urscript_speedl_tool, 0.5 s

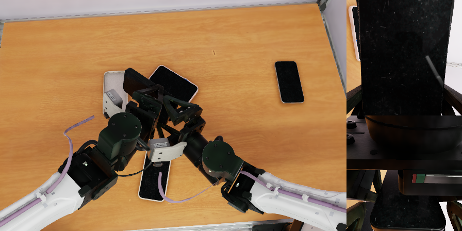R -24 611 230, -65 11 76, 20 -93 30, 91. L -47 614 263, 40 40 83, 23 -92 33, 75. Camera 816, -1 94 35, 100 1 0

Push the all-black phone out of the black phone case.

speedl(in_tool([0.000, 0.000, 0.001, 0.00, 0.00, 0.00]), a=5) # right
rq_move(0) # right
speedl(in_tool([0.000, 0.000, 0.000, 0.00, 0.00, 0.00]), a=5) # left
rq_move(90) # left
